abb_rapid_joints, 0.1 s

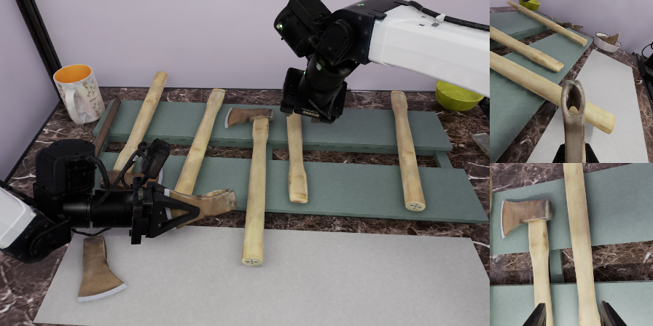R joints 47 134 129 -59 14 49, 433 -47 152, 48 12 -87, -11 -97 -20, 47. L joints -28 93 18 53 46 -4, 238 139 102, 24 -93 -27, -88 -32 34, 13. Camera -120 30 562, 71 4 -70, 5 -100 -1
T_ROB_R: MoveAbsJ [46.8,133.6,129.0,-59.0,14.3,49.0], vmax, fine, tool0;
T_ROB_R: g_MoveTo 46.6;
T_ROB_L: MoveAbsJ [-27.6,92.9,17.9,53.0,45.5,-4.4], vmax, fine, tool0;
T_ROB_L: g_MoveTo 13.3;

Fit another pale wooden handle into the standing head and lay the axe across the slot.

T_ROB_R: MoveAbsJ [48.3,144.4,141.5,-75.5,13.5,44.7], vmax, fine, tool0;
T_ROB_R: g_MoveTo 47.0;
T_ROB_L: MoveAbsJ [-27.1,92.3,16.5,49.9,46.3,19.9], vmax, fine, tool0;
T_ROB_L: g_MoveTo 0.0;
